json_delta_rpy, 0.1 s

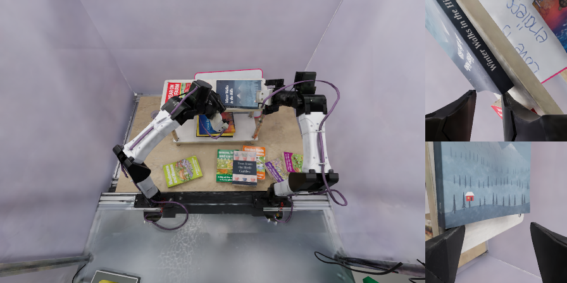R 373 -227 393, 61 63 -48, 62 1 79, 78. L 359 -17 377, 56 -58 -59, -20 60 -78, 31. Camera -176 -3 952, 49 1 -87, 0 -100 -1

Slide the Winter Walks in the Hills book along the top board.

{"right": {"position": {"x": -5.2, "y": -0.2, "z": 0.1}, "grip": 0.90}, "left": {"position": {"x": -5.1, "y": 0.5, "z": 0.1}, "rotation": {"roll": 0.1, "pitch": 0.0, "yaw": 0.3}}}
